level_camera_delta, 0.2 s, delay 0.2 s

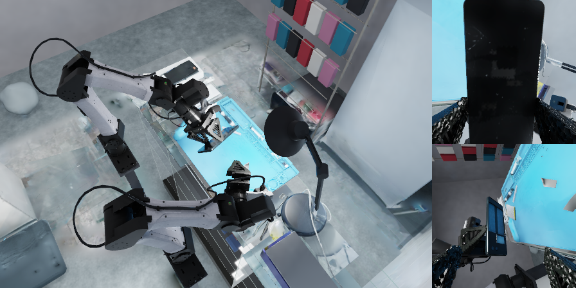R 59 883 440, 0 35 94, -9 93 -35, 93. L -8 903 581, 61 72 -34, 66 -70 -29, 74. Camera 1038, 0 85 53, 100 0 0

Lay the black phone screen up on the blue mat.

R496496498503499504501 L503532508540514525483
